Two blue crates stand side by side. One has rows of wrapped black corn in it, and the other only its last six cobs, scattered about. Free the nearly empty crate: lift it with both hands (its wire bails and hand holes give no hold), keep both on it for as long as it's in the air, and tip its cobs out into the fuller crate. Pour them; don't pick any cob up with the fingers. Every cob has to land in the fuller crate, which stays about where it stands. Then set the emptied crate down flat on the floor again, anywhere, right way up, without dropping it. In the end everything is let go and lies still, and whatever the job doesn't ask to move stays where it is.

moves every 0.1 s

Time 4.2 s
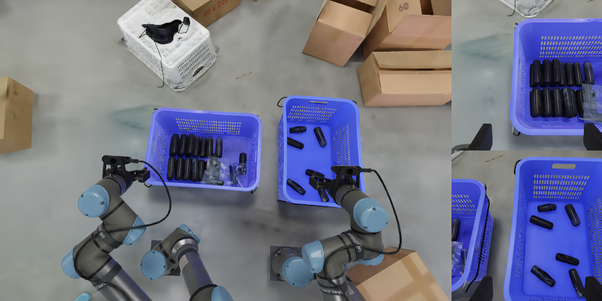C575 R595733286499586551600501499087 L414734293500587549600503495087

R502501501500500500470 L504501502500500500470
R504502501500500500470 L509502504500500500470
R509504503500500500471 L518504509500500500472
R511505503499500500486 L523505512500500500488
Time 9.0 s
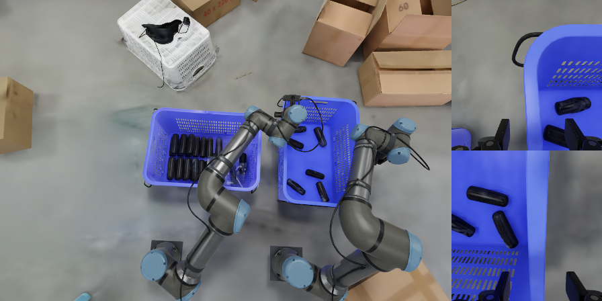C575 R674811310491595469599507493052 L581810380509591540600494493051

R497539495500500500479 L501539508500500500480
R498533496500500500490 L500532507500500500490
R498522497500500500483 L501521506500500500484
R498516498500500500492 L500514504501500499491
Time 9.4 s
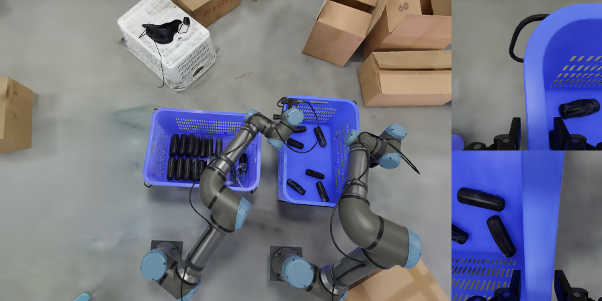C575 R673822308491595469600507493032 L582821382509591540600494493032

R499507499500500500487 L499507502500500500488
R499503500500500500494 L499503501500500500494
R499500500500500500491 L499499502500500500491
L499499502500500500495
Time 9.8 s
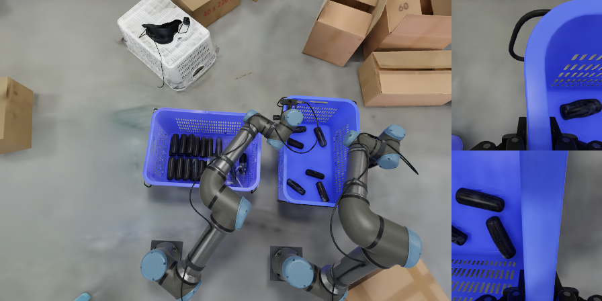C575 R673823308491595469600507493021 L581823383509591540600494493021

R499499500499500500492 L500498501500500500491
R498499500500500500495 L501497501500500499495
R498498500500500500480 L501497501501500499481
R498498501500500500481 L501497500500500499481
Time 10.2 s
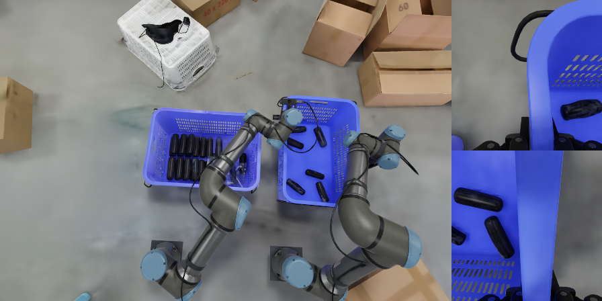C575 R673823308492595469600506493018 L581823383509591540600494493018

R500500500500500500481 L500500500500500500481
R500500500500500500481
R501500500
R499495498
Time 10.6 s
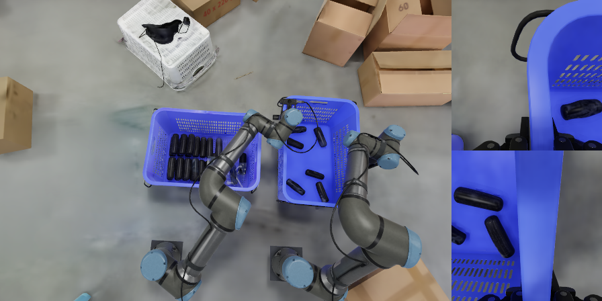C575 R673823308492595468600507493018 L581823383509591540600494493018

R498491497
R499496497
R500498500 L498496498
R501505501 L499494499
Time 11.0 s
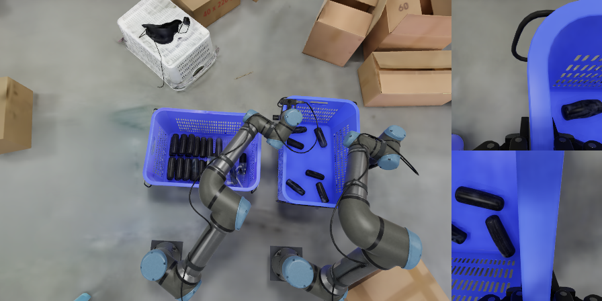C575 R673823307491595468600507493018 L581823382509591540600494493018

R500504501 L499494500
R500503501 L501494502
R499496499 L501494503
R500496499 L501494503
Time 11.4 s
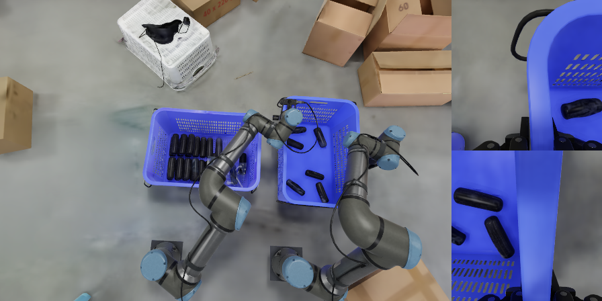C575 R673823307492595468600507493018 L581822382508592539600494493018

R500496499 L501495502
R501496501 L501495502
R501497501 L501495502
R501497501 L500495502
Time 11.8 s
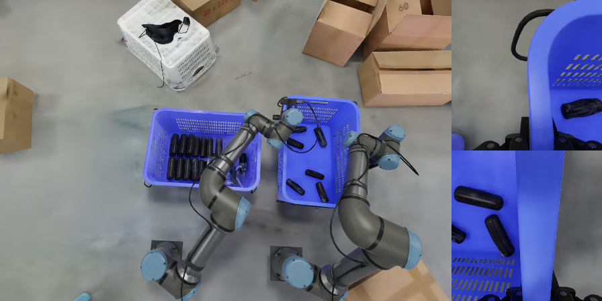C575 R673823307491594468600507493018 L581822382508591540600494493018

R501498500 L500497501
R501498500 L500497501
L500498501
L499498501
L499498501
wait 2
R500496500 L499496500
R500493500 L499493500
R500486500 L499486499
R501482500 L499480499
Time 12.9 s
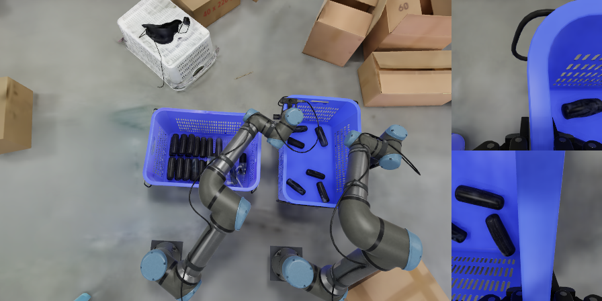C575 R673820307491594468600507493018 L581819382509591540600494493018

R501473499 L498470497
R501469498502499500490 L498464496501499500490
R501466497 L497460494502499500490
R501467497502499499490 L497460494503498500490
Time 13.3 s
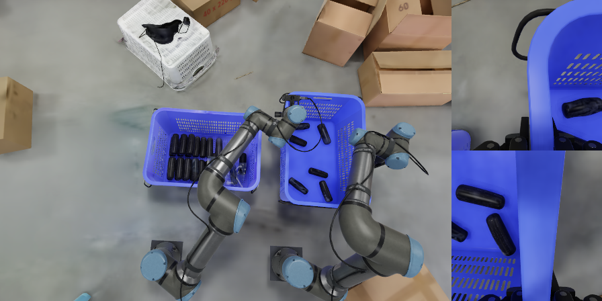C575 R673809306492595470600507494018 L581807381508591541600494494019

R501472497502499499490 L497467493
R501477497 L497473494
R501485499 L498483496501500500490
R500489500 L498487497
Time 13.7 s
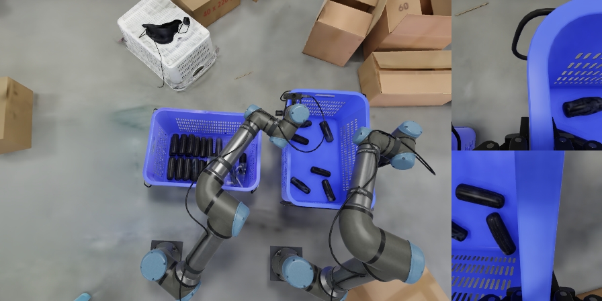C575 R673801305493595471600506495018 L580798379508590543600494495019

R501495500 L499493499
R500498500 L499496499
hold
hold
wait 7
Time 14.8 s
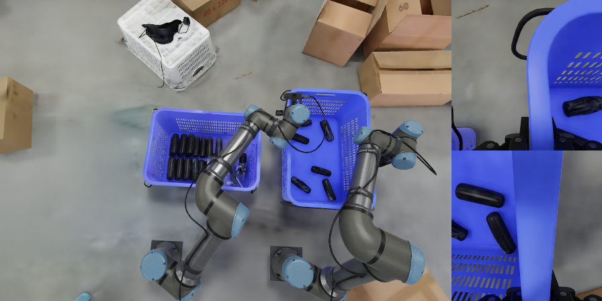C575 R674800305493596471600506495018 L580797378508590543600494495019

R500495499501499500490 L499494499
R500490498 L499488497501499499490
R500476496502498500490 L497472493502498499490
R500467495503499500490 L496461490503498499490
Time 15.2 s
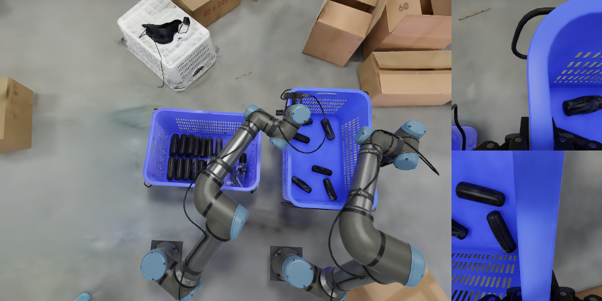C575 R674795304493596473600506497018 L579791377508589545600493496019

R500452493505498499490 L493443484504497500490
R499445492506497499490 L491434481505497499490
R497438491507496499490 L488425477507496499490
R495438491507496499490 L486424477508497499490
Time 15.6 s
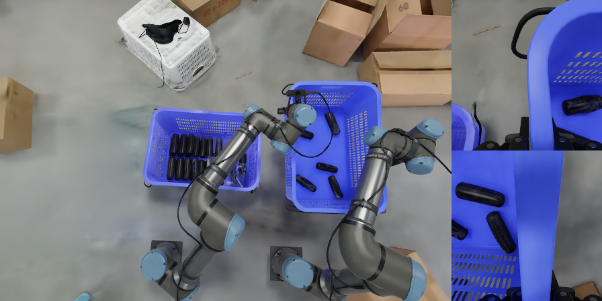C575 R673775302495598480600505501018 L576766370507586551600492499019

R493439491508496500490 L484423476508496500490
R492439492508496500490 L483424476508496500490
R489441493509496500490 L480424476509496499490
R486442494509497499490 L478423477510496499490
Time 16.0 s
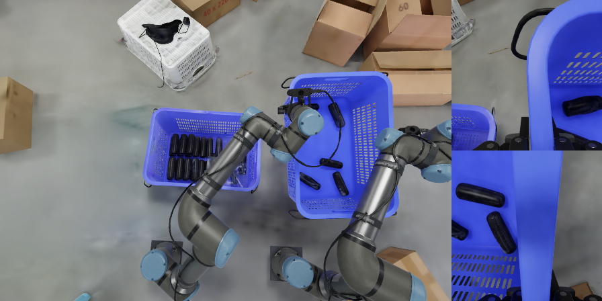C575 R670754299496599490600505506018 L569738361505579560600492503019

R482445495510497500490 L474424478510496500490
R479446497510497500490 L472424480510496500490
R474448499511496501490 L468425481511497500490
R471449501511497500490 L465426483511497500490
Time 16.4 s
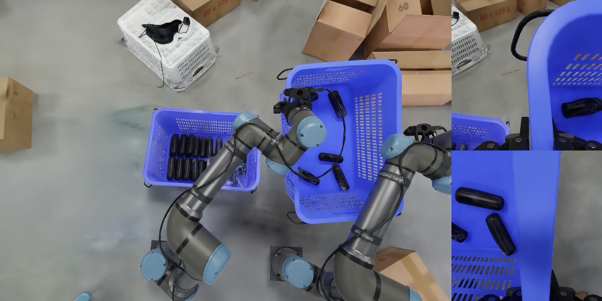C575 R662734298495600503599504511018 L559711353502571570599492506018

R464454505512497501490 L460428487512498501490
R459457508512498501490 L456430490512498501490
R450464514512498502490 L450433496512498502490
R446469517512499503490 L447435499512498503490
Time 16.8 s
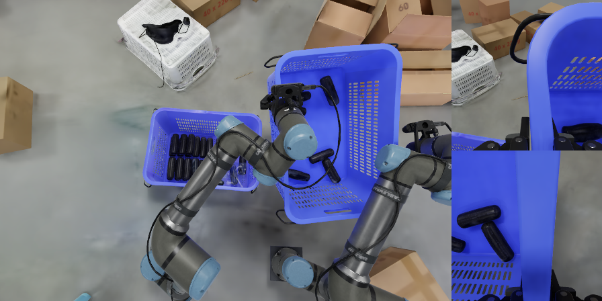C575 R646719301493598518599504514019 L542686349498560580599493507018

R438477523512499505490 L443439506512499505490
R434481526512500506490 L442441509512500506490
R428489531511500507490 L439445515512500507490
R426494533511500508490 L440448517511500507490
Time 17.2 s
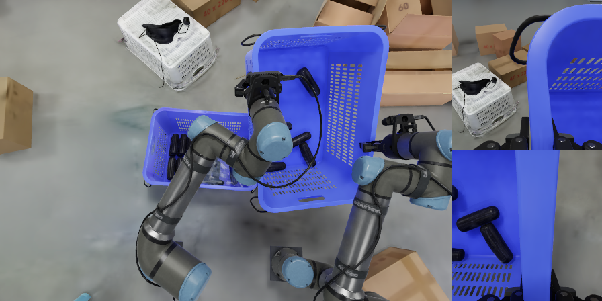C575 R621712310486594532598510515019 L521665353494547588600500507018

R425501536510500509490 L441455520511500508490
R425504537510501509490 L443458521510501508490
R426508538509502509490 L447462522510501509490
R426511538508501509490 L450465523509502509490
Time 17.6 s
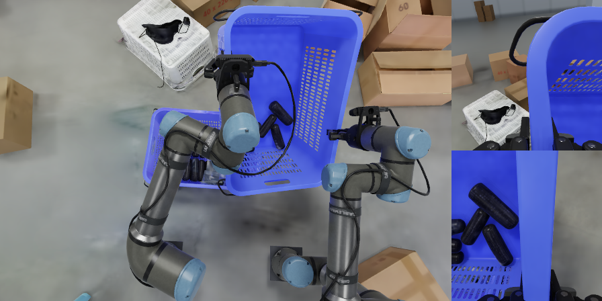C575 R594714324476587544597519515019 L500651360490535593599511507018

R428515539507501511490 L456467524508501510490
R428517540507500512490 L459468524508501511490
R430521542506501513490 L465471525507500512490
R431523542505500513490 L468475527507501513490
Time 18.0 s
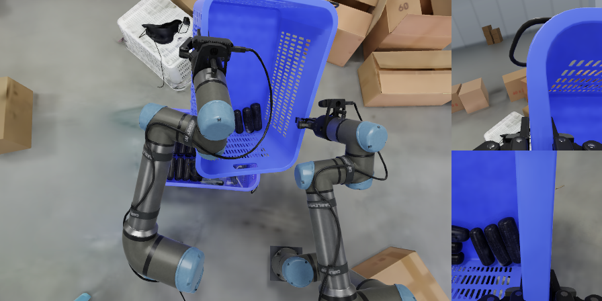C575 R568719338463578551593533517019 L485640369486525596597525508018

R431526543505500513490 L473479528506501513490
R431528543505500513490 L475482528506501513490
R432529543505501513490 L478486529506501513490
R433529542505502513490 L480487529506502513490
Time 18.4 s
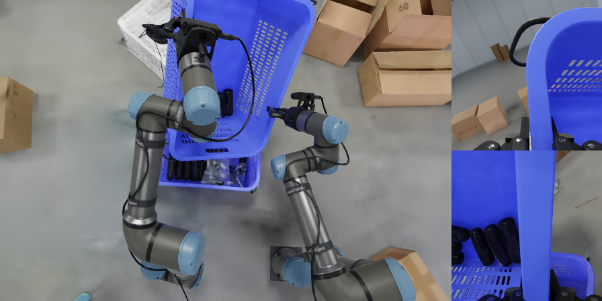C575 R543728353452567557586547519019 L475634379483516597591540509018

R433530543505502513490 L485490528506503514490
R434531543505502514490 L488492528507503514490
R435533545505502515490 L495494526507503515490
R435533544506502516490 L500496525508503515490
